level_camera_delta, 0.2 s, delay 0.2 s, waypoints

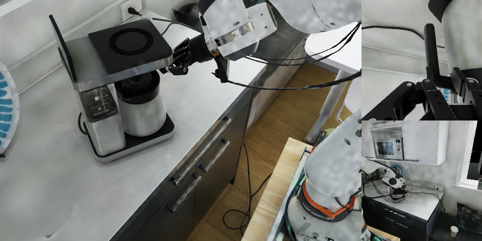R -47 679 794, -79 60 15, -15 4 -99, 32. Camera 1057, 0 76 65, 100 0 0

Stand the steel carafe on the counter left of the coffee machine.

R507510508501501497501
